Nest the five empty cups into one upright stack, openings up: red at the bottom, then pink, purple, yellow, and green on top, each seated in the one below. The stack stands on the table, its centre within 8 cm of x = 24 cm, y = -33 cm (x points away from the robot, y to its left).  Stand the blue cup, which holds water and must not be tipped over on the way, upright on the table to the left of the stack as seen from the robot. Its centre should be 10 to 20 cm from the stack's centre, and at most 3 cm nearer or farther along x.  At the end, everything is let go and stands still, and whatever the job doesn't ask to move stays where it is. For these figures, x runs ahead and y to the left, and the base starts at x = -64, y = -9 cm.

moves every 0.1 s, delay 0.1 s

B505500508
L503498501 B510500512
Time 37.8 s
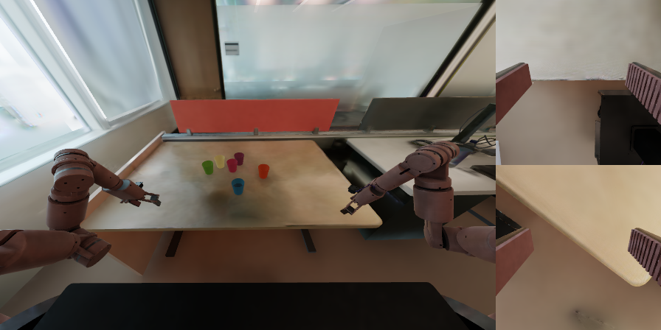C538 R614632344500596529577482562081e644603298 L394631345502596529600498501082e370605297 E500537

L503498501 B515500514
L502498501 B518500518
L501499501 B519500519
L502499501 B519501519
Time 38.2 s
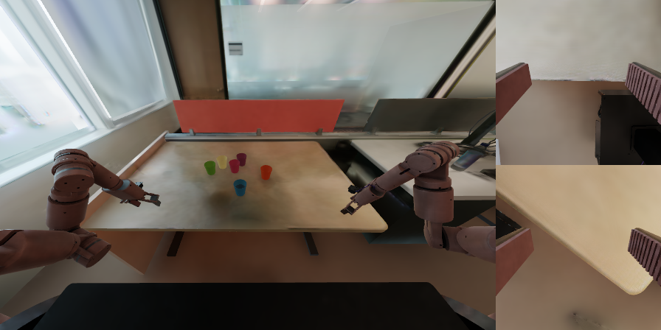C537 R611636351499596529575482563081e643606304 L392634346501596529600498503082e368609298 E500537

B519501519
B519501519
B519501519
B519501519
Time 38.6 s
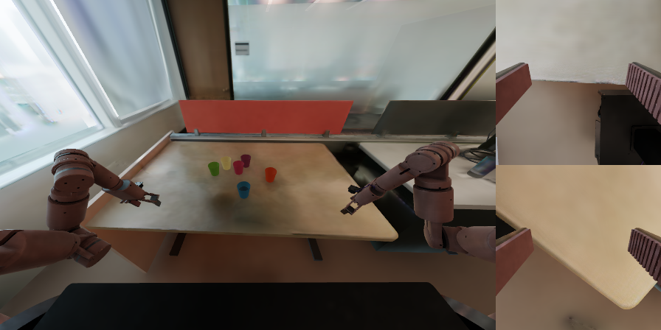C537 R607630347500596529576482562081e638601300 L388629346502596529600498501082e364603299 E500537

B519501519
B519501519
B519501519
B519501519
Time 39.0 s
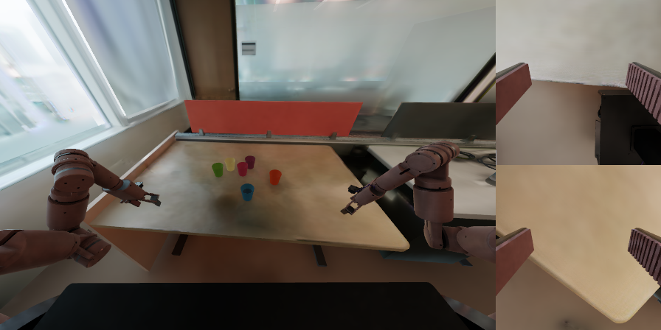C537 R609633350499596529576482563081e641603303 L390631347501596529600498502082e367606299 E500537

B519501519
B519501519
B519501519
B519501519
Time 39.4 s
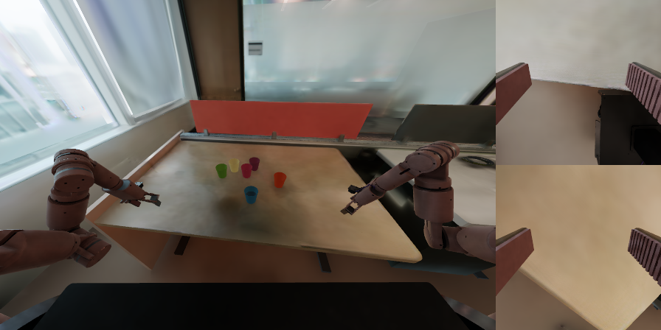C538 R612633348500596529576482562081e643603300 L393631347501596529600498501082e369606299 E500537

B519501519
B519501519
B519501519
B519501519
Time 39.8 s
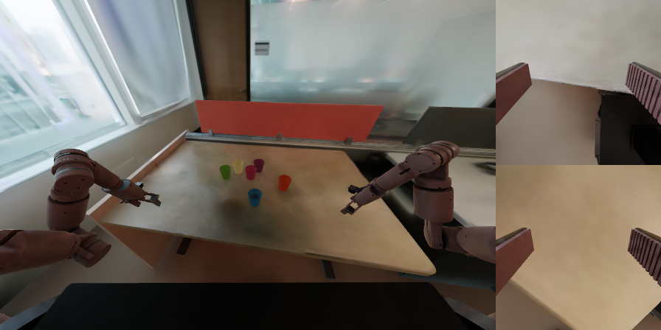C537 R610632348500596529576482562081e641602300 L390630347502596529600498501082e366605299 E500537

B519502519
B519502518
B519502518
B519501519
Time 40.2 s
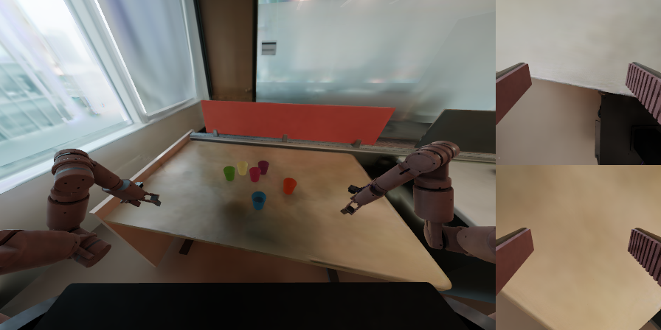C537 R610634348500596529576482562081e641604300 L391632346501596529600498502082e367607298 E500537

B519501519
B519501519
B519501519
B519501519
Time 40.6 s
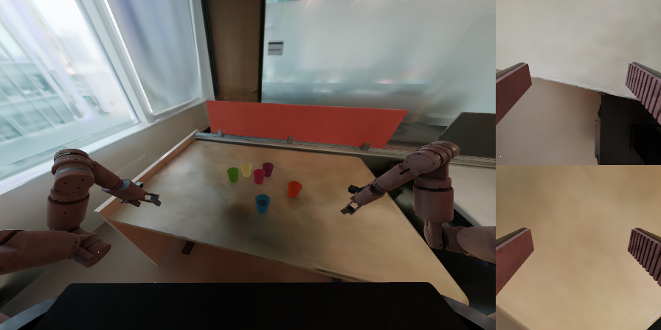C538 R610636346500596529576482562081e641606299 L391634345502596529600498501082e367609297 E500537

B519501519
B519501519
B519501519
B519501519
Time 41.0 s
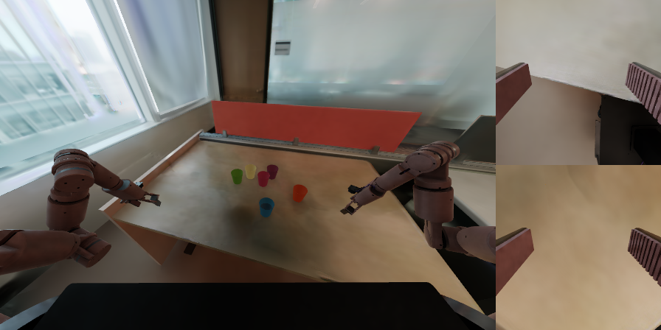C538 R609632344500596529576482562081e640603297 L390631344502596529600498501082e366605296 E500537

B519501519
B519501519
B519501519
B519501519
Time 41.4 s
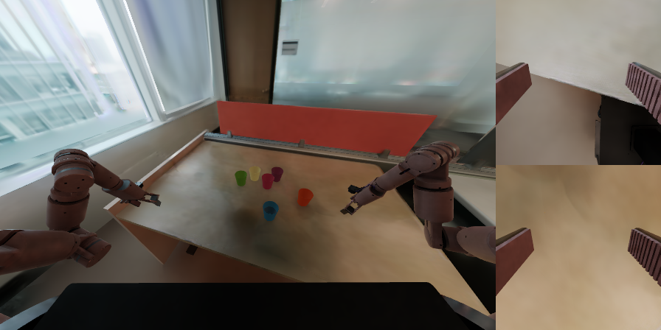C537 R609633349499596529576482563081e641603302 L390631347501596529600498502082e367605299 E500537

B519501519
B519501519
B520501519
B520501519
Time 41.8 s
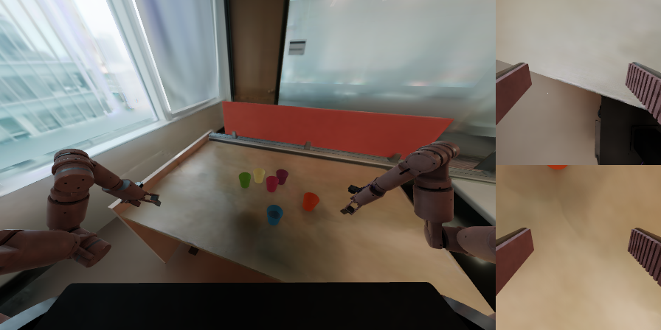C537 R609633349500596529576482562081e640603302 L390631347501596529600498502082e366606299 E500537

B520501519
B519501519
B519501519
B519501519
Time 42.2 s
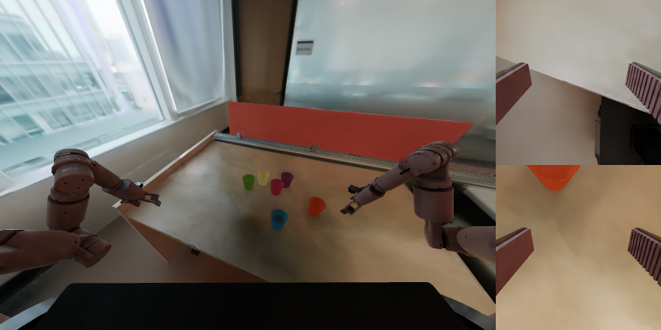C537 R608630348500596529576482562081e639600301 L389629347502596529600498501082e365603300 E500537

B519501519
B519501519
B519501519
B519501519
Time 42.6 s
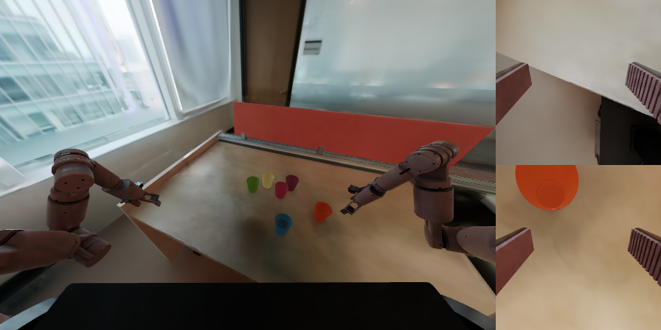C537 R609633347500596529576482562081e640603300 L390632347502596529600498501082e366606300 E500537

B520501519
B520501519
B520501519
B519501519
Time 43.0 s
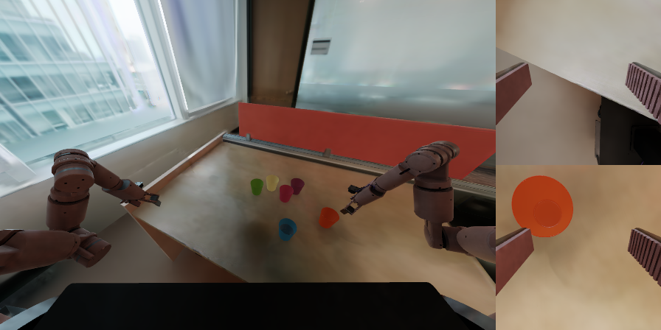C538 R610634349499596529575482564081e642605303 L391633343501596529600498504082e368607295 E500537

B519501519
B519501519
B519501519
B519501519
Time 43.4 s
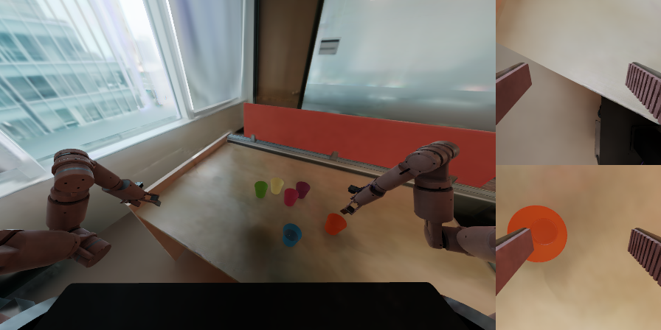C537 R610633349500596529576482563081e641604301 L391632346501596529600498502082e367606298 E500537

B519501519
B520501519
B515500514
B510500508
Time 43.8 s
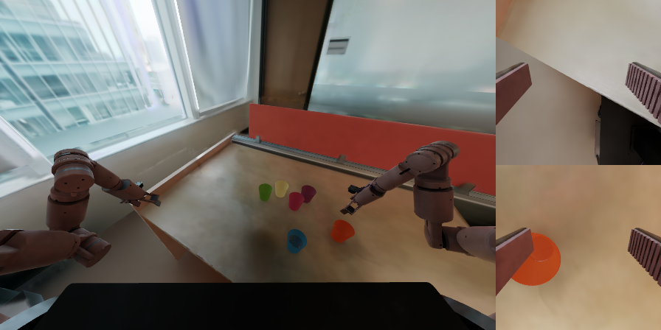C537 R611637346500596529576482562081e643608297 L392636344501596529600498502082e369610296 E500537

hold
hold
hold
hold
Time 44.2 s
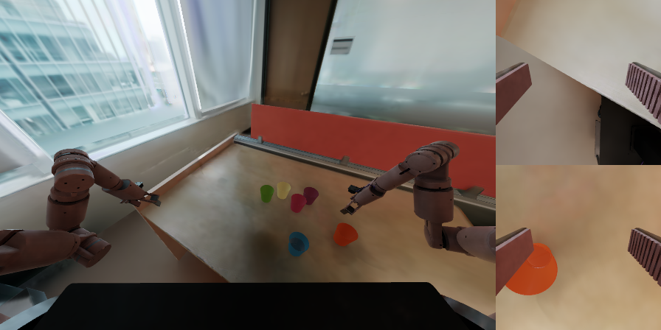C537 R606632347500596529576482562081e637602299 L387630347502596529600498501082e363605299 E500537

R500499502e501498500
R498497506502499499500e505494502
R497494511505497498500e511489502
R495493515506496498500e517483503
R493493516506496498500e521477503
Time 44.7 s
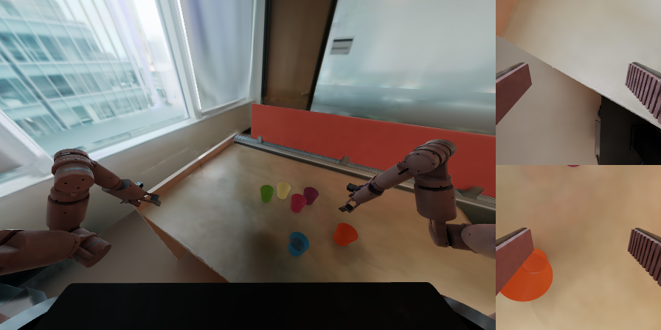C537 R605630350500594533574477563081e641599300 L387630347502596529600498501082e363605299 E500537

R492493514506496498500e524471503
R492496509505496499500e527466501
R492500502503497500500e529461498
R495505494500499501500e529456496
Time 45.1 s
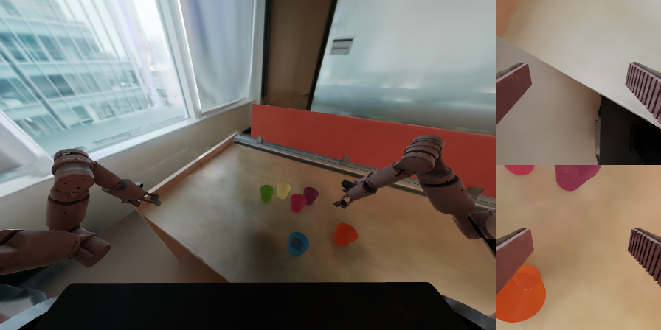C537 R600628355499591541571472565081e651586300 L387630347502596529600498501082e363605299 E500537

R500508488498502503500e529453492
R505512479495505504500e527450487
R511514473492509505500e524448483
R516513469491514506500e521448479
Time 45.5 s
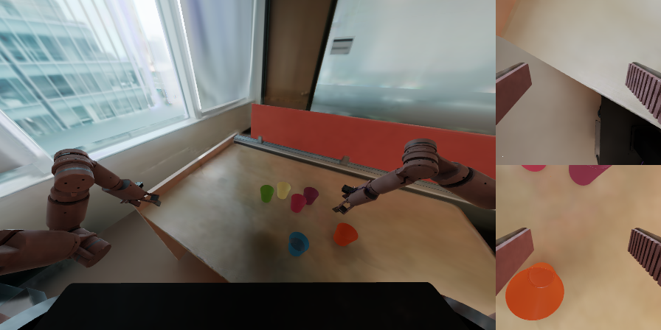C537 R599633348494593536575480563081e663566296 L387630347502596529600498501082e363605299 E500537

R519511467491518507500e518449475
R520508468491520508500e514452473
R521505470492522508500e510456471
R521503472493524507500e507459471
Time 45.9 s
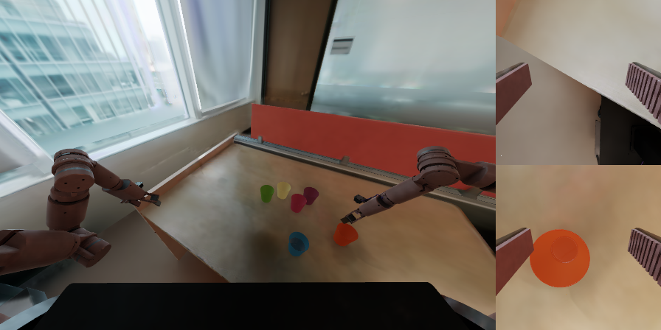C537 R607638333490597524593500537081e670544284 L387630347502596529600498501082e363605299 E500537

R518499477494524507500e504466472
R515498482496521507500e501471474
R512497487497518506500e500476478
R510497492498514504500e499484484
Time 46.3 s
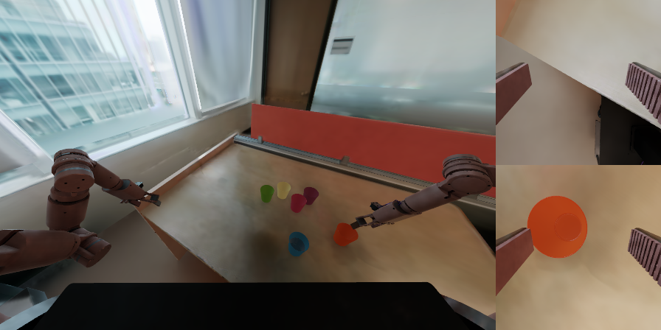C537 R612637325487597521599511509081e672532274 L387630347502596529600498501082e363605299 E500537

R506499495499508502500e499491491
R502499498e500497497
hold
hold
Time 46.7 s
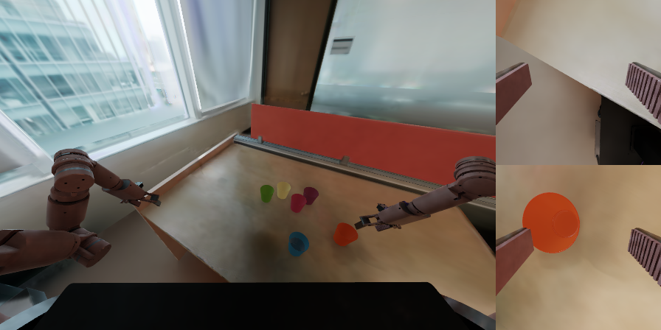C537 R614636324487597521599514499081e671528270 L387630347502596529600498501082e363605299 E500537

hold
hold
R500505501500500500460
R499510502500500500460
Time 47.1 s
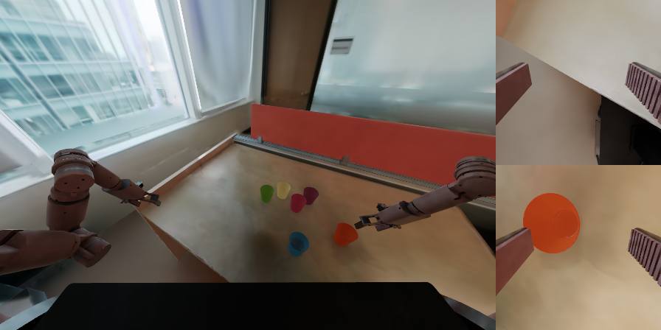C537 R614637324486597521599514499077e671528271 L387630347502596529600498501082e363605299 E500537

R498512501500500500460
R498513501500500500470
R498512501500500500485
R498512501500500500494
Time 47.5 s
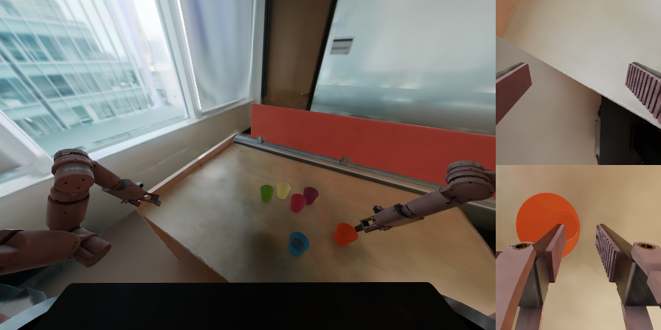C537 R613641325487597522599514499027e672531273 L387630347502596529600498501082e363605299 E500537

R498512501
R498512502
R498511502500500500493
R498511502500500500493
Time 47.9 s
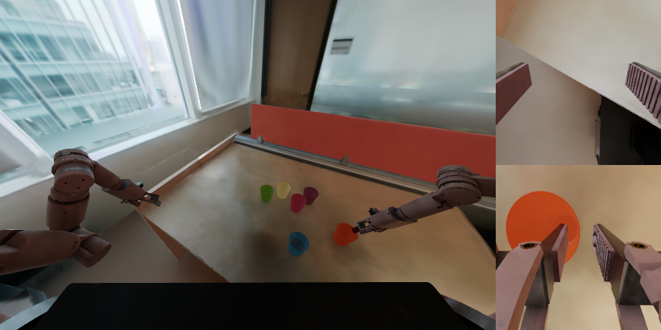C537 R613647326487597522599514499022e672535276 L387630347502596529600498501082e363605299 E500537

R499507501500500500495
R500502500499500500482
R500500500499500500483
R500500500500500500492
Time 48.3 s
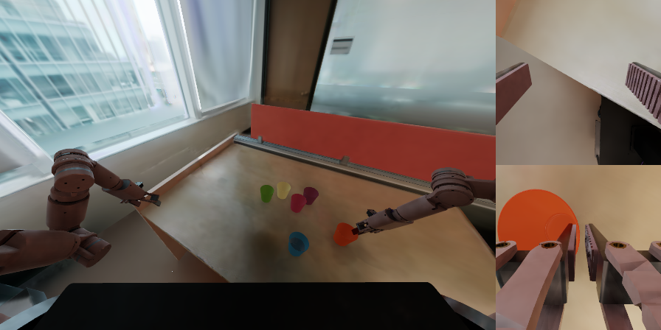C537 R613649326487597521599514498006e672537278 L387630347502596529600498501082e363605299 E500537

hold
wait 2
R500493500
R500485500
R500477501
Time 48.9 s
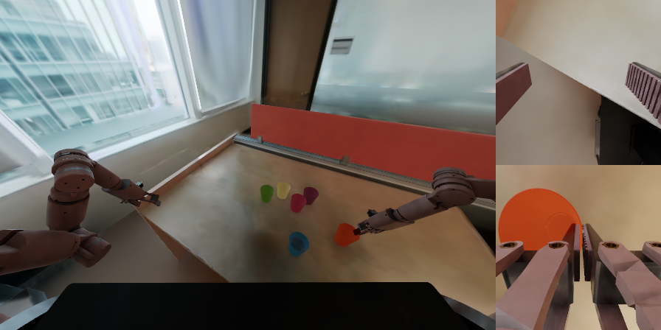C537 R613647325487597521599514498003e672536277 L387630347502596529600498501082e363605299 E500537

R500472501
R500483501
R501496501
hold
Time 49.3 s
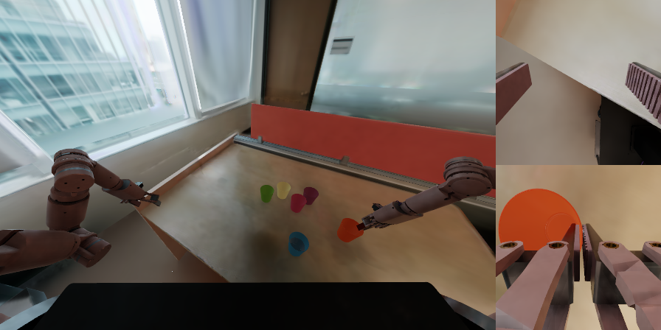C537 R613639326487597521599514498003e672532274 L387630347502596529600498501082e363605299 E500537

hold
R501501500e500499499
R506502499499499500498e500497496
R512503498498499501498e500495492
R517504498497500501498e500493489
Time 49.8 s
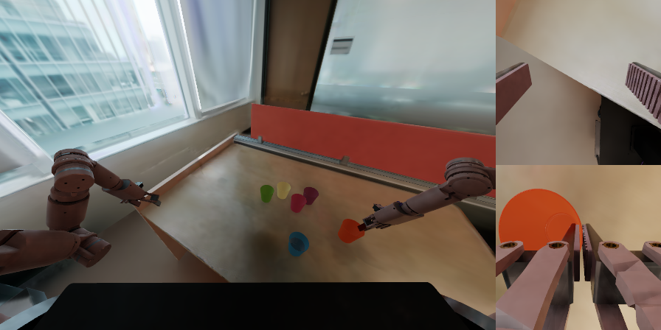C537 R615640325486597519599514500003e672531272 L387630347502596529600498501082e363605299 E500537

R523504499497500501498e500492487
R529505500498500502498e500491484
R534505502e500490482
R539504502501501500498e500491482
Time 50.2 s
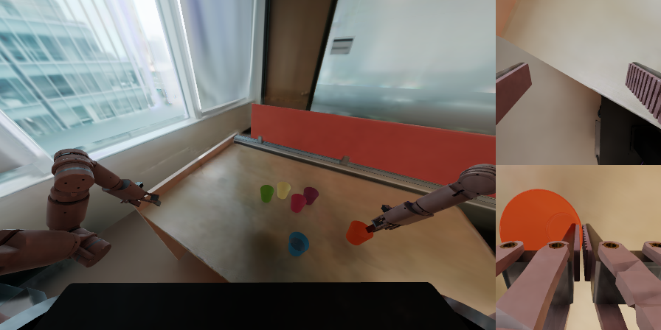C537 R625642325484597516599516501003e672528267 L387630347502596529600498501082e363605299 E500537

R541504501502502499498e500492481
R541503501503502499498e499493483
R538502501503502499498e499494486
R530502499502502498498e499496490
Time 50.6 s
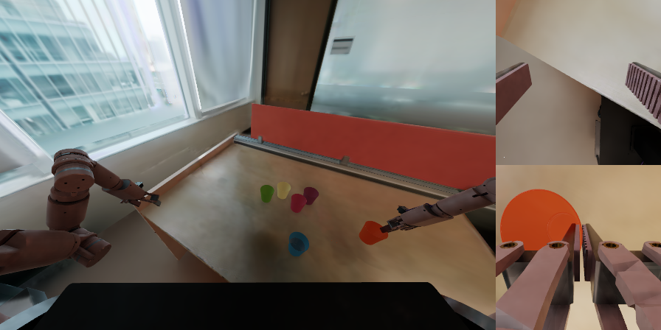C537 R643643325485597520599515500003e672525260 L387630347502596529600498501082e363605299 E500537

R519502499e500498494
R507501499e500499498
hold
hold
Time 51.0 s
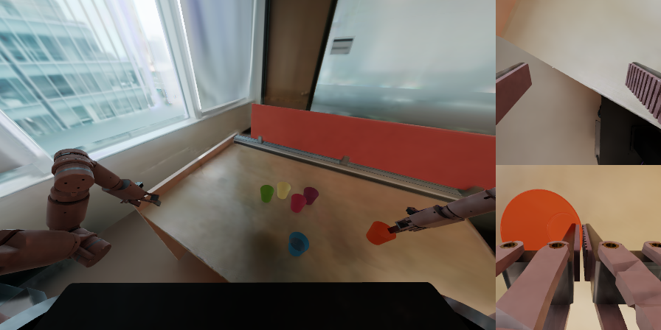C537 R648644325486597521599514499003e672524258 L387630347502596529600498501082e363605299 E500537

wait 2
R500503501
R500507501
R500509500
R500508500
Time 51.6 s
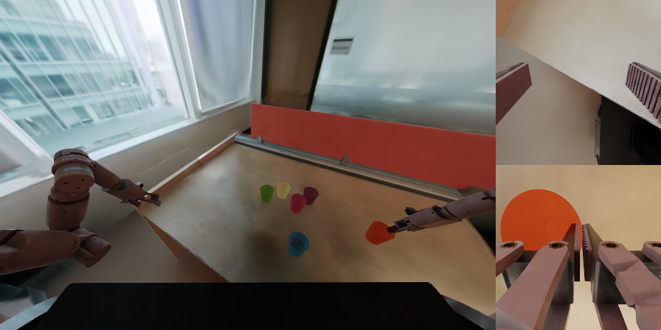C537 R648645326486597522599514499003e672524259 L387630347502596529600498501082e363605299 E500537

R500507500
R500506500
R500504499500500500528
R500501499500500500528
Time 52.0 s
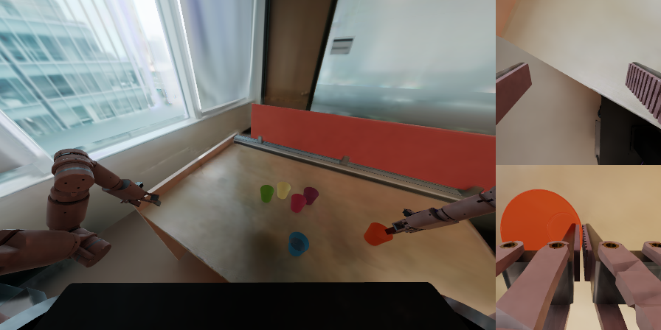C537 R648648326486597522599514499008e672525260 L387630347502596529600498501082e363605299 E500537

R500499500500500500522
R500498500500500500506
R500490500
R501482500
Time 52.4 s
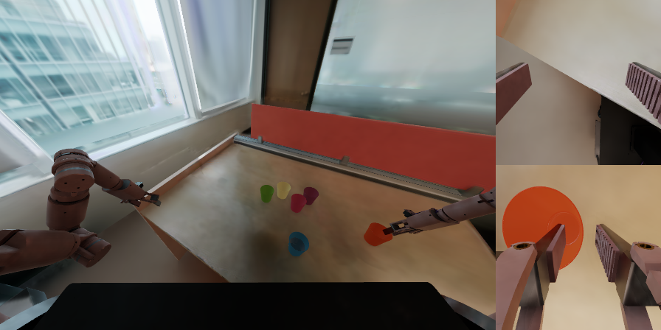C537 R648648325487597521599514498029e672525260 L387630347502596529600498501082e363605299 E500537

R491474506
R482467512500501500500
R476469516
R472473517501501500500
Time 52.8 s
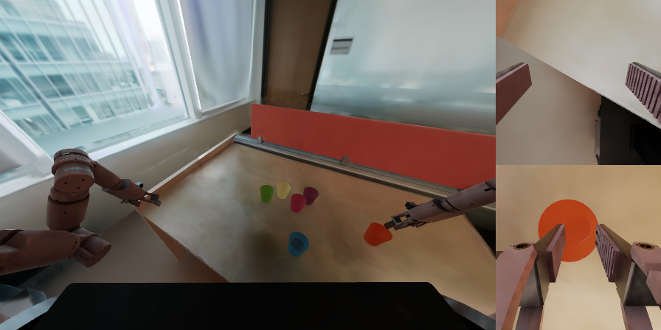C537 R643636328487597520599514497029e672524257 L387630347502596529600498501082e363605299 E500537

R483486510
R496497503
hold
hold
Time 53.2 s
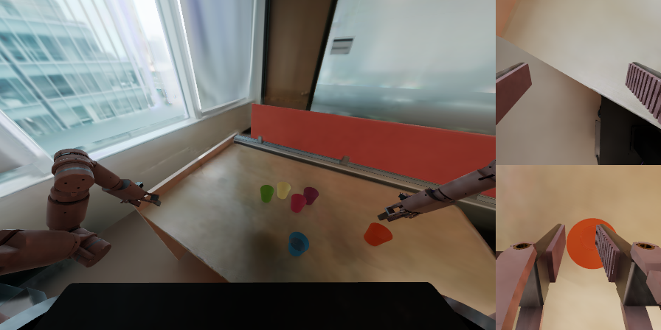C537 R637631332487597522599514497029e672525260 L387630347502596529600498501082e363605299 E500537

hold
R498501502e501502504
R492504506499500500500e502508512
R483509512498500501500e502516523
R475512519498500501500e501522533
R467513524498500501500e498527541
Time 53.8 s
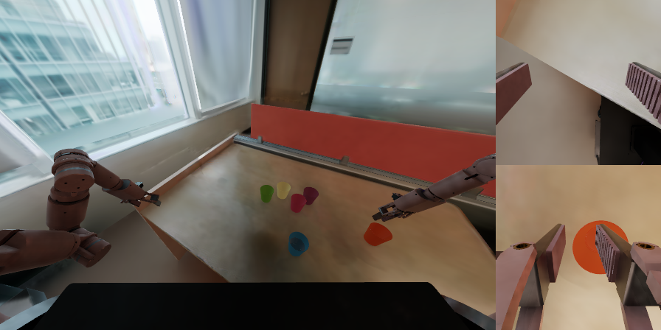C537 R633634334487597519599514496029e672530266 L387630347502596529600498501082e363605299 E500537

R459513528498501501500e493531548
R452512532498502501500e486532554
R447510533499502500500e479532556
R442507533500502500500e471530555
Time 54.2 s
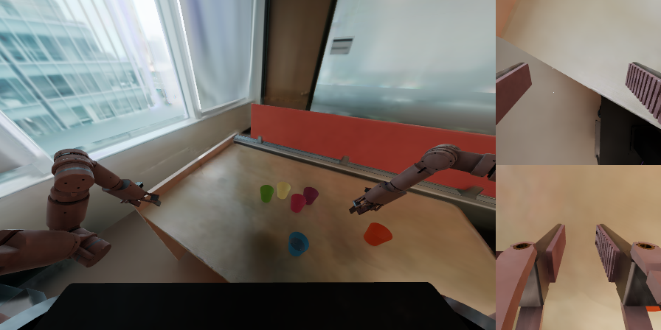C537 R616639347487598516599515492029e668542286 L387630347502596529600498501082e363605299 E500537

R439503531501503500500e465526552
R439499528502504499500e461522548
R441496524503504499500e459518541
R446494518503504500500e461514534
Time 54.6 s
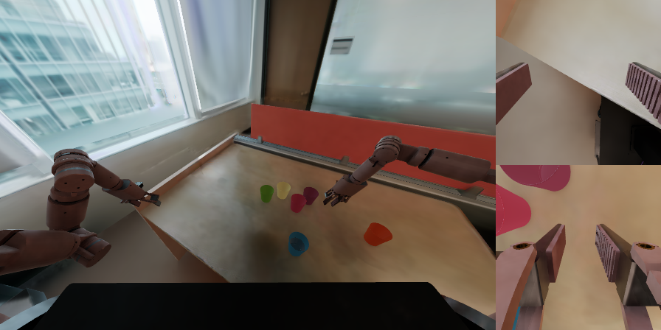C537 R592641359490598519598513486029e654552307 L387630347502596529600498501082e363605299 E500537

R454493513502503501500e466510526
R465494509502502500500e473506518
R479496505e483503510
R492498502e494501504
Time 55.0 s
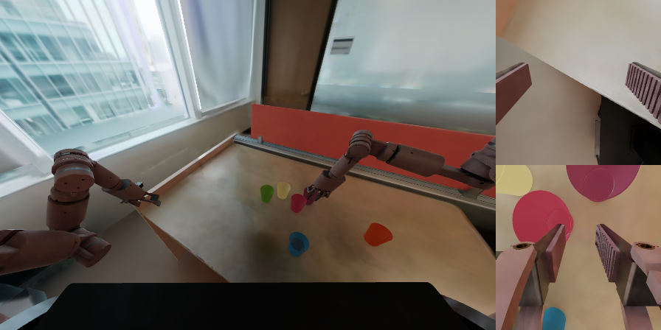C537 R574638364491597523597513482029e641556317 L387630347502596529600498501082e363605299 E500537

hold
hold
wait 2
R499505501500501500494
R499509502500501501494
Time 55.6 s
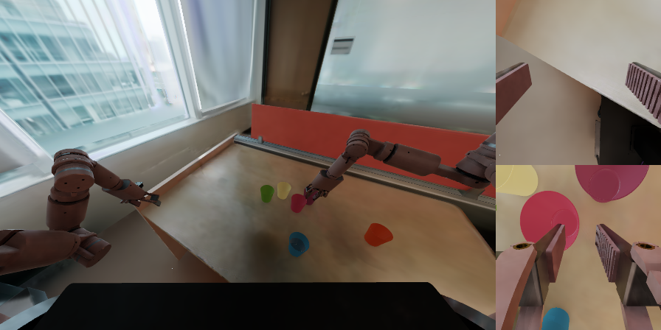C537 R574638365491597523597514481028e639557318 L387630347502596529600498501082e363605299 E500537

R499509502500500501495
R500510502
R500510502
R499510502
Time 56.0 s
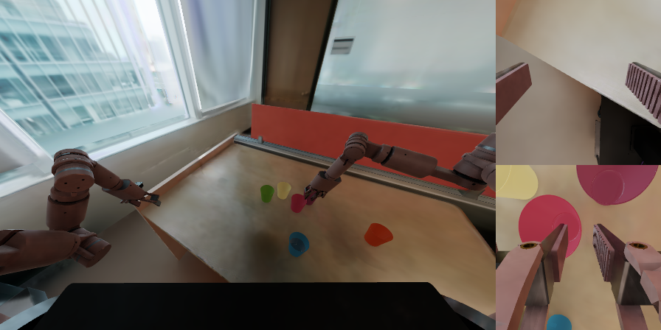C537 R573642367490597524597515481024e639559318 L387630347502596529600498501082e363605299 E500537

R499510502
R499510502
R499510502500500500492
R499509502500500500492
